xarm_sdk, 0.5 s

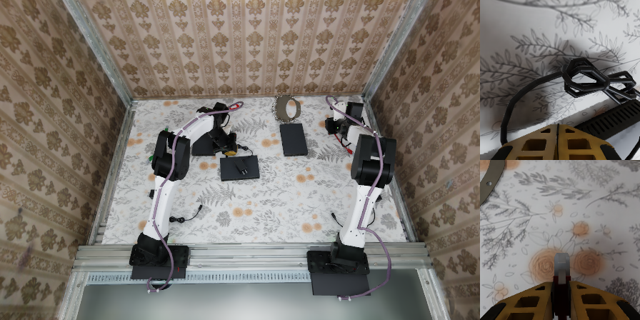R 577 -350 46, 71 16 -68, 23 -97 2, 11. L 427 70 21, -10 -44 -89, 5 -90 44, 0. Camera -161 -9 975, 50 5 -86, 4 -100 -3
right.set_servo_cartesian([577.0, -349.7, 45.8, 178.3, -46.9, 14.6])
right.set_gripper_position(103)
left.set_servo_cartesian([426.7, 69.6, 20.7, 153.8, 6.3, 0.4])
left.set_gripper_position(0)

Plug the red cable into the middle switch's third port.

right.set_servo_cartesian([519.1, -301.2, 92.0, 178.4, -47.1, 14.3])
right.set_gripper_position(0)
left.set_servo_cartesian([426.4, 68.9, 27.5, 153.3, 5.6, 0.3])
